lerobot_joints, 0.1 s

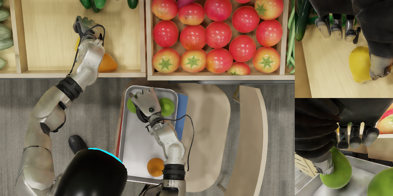R joints -42 -12 15 23 -78 -32 11, 212 30 260, -27 30 -92, -70 -71 -3, 36, tips -8 -86 141, -9 -134 139, 5 -90 99, 16 -92 90, 31 -98 80. L joints -74 36 -44 45 64 26 -47, 332 250 290, -47 35 -81, 86 37 -34, 68, tips -24 65 139, -23 152 133, -3 95 93, 11 99 86, 25 101 78. Camera 359 -71 1457, -10 7 -99, 39 -92 -10
{"right_j1.pos": -42.0, "right_j2.pos": -11.6, "right_j3.pos": 15.3, "right_j4.pos": 22.7, "right_j5.pos": -77.5, "right_j6.pos": -32.0, "right_j7.pos": 10.7, "right_grip.pos": 50, "right_thumb_x.pos": -7.5, "right_thumb_y.pos": -86.0, "right_thumb_z.pos": 141.2, "right_index_x.pos": -9.2, "right_index_y.pos": -134.2, "right_index_z.pos": 139.2, "right_middle_x.pos": 4.6, "right_middle_y.pos": -90.3, "right_middle_z.pos": 98.5, "right_ring_x.pos": 16.3, "right_ring_y.pos": -92.4, "right_ring_z.pos": 90.3, "right_little_x.pos": 31.3, "right_little_y.pos": -97.8, "right_little_z.pos": 80.3, "left_j1.pos": -74.0, "left_j2.pos": 36.0, "left_j3.pos": -43.6, "left_j4.pos": 45.1, "left_j5.pos": 63.9, "left_j6.pos": 26.4, "left_j7.pos": -47.0, "left_grip.pos": 94, "left_thumb_x.pos": -24.1, "left_thumb_y.pos": 65.2, "left_thumb_z.pos": 139.1, "left_index_x.pos": -23.2, "left_index_y.pos": 152.1, "left_index_z.pos": 132.9, "left_middle_x.pos": -3.0, "left_middle_y.pos": 95.3, "left_middle_z.pos": 92.9, "left_ring_x.pos": 11.0, "left_ring_y.pos": 99.4, "left_ring_z.pos": 86.3, "left_little_x.pos": 25.4, "left_little_y.pos": 101.1, "left_little_z.pos": 78.0}

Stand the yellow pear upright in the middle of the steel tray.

{"right_j1.pos": -42.4, "right_j2.pos": -11.8, "right_j3.pos": 15.3, "right_j4.pos": 24.0, "right_j5.pos": -77.7, "right_j6.pos": -32.3, "right_j7.pos": 9.6, "right_grip.pos": 45, "right_thumb_x.pos": -7.8, "right_thumb_y.pos": -85.4, "right_thumb_z.pos": 141.3, "right_index_x.pos": -9.3, "right_index_y.pos": -134.7, "right_index_z.pos": 139.2, "right_middle_x.pos": 4.6, "right_middle_y.pos": -90.3, "right_middle_z.pos": 98.4, "right_ring_x.pos": 16.3, "right_ring_y.pos": -92.4, "right_ring_z.pos": 90.3, "right_little_x.pos": 31.3, "right_little_y.pos": -97.8, "right_little_z.pos": 80.3, "left_j1.pos": -72.1, "left_j2.pos": 35.5, "left_j3.pos": -42.9, "left_j4.pos": 46.7, "left_j5.pos": 63.0, "left_j6.pos": 26.1, "left_j7.pos": -44.3, "left_grip.pos": 90, "left_thumb_x.pos": -23.8, "left_thumb_y.pos": 65.7, "left_thumb_z.pos": 139.2, "left_index_x.pos": -23.0, "left_index_y.pos": 151.6, "left_index_z.pos": 133.0, "left_middle_x.pos": -3.0, "left_middle_y.pos": 95.3, "left_middle_z.pos": 92.9, "left_ring_x.pos": 11.0, "left_ring_y.pos": 99.4, "left_ring_z.pos": 86.3, "left_little_x.pos": 25.4, "left_little_y.pos": 101.1, "left_little_z.pos": 78.0}
